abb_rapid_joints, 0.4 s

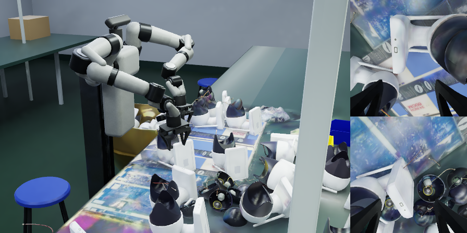R joints -58 81 -63 -111 -21 -29 -59, 374 -282 217, 7 10 -99, 63 76 12, 63. L joints -71 31 -85 -129 -10 57 -60, 317 -48 211, 12 -9 -99, -82 55 -15, 62. Camera 860 -1660 869, -32 89 -34, 94 34 0
T_ROB_R: MoveAbsJ [-57.7,81.3,-63.3,-110.6,-21.5,-29.3,-58.9], vmax, fine, tool0;
T_ROB_R: g_MoveTo 63.4;
T_ROB_L: MoveAbsJ [-70.6,30.8,-85.2,-129.0,-10.5,56.7,-60.1], vmax, fine, tool0;
T_ROB_L: g_MoveTo 62.2;

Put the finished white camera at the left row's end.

T_ROB_R: MoveAbsJ [-52.8,74.3,-53.3,-95.4,-34.0,-54.9,-50.6], vmax, fine, tool0;
T_ROB_R: g_MoveTo 63.9;
T_ROB_L: MoveAbsJ [-70.6,30.4,-85.3,-128.6,-10.8,56.1,-60.1], vmax, fine, tool0;
T_ROB_L: g_MoveTo 63.5;
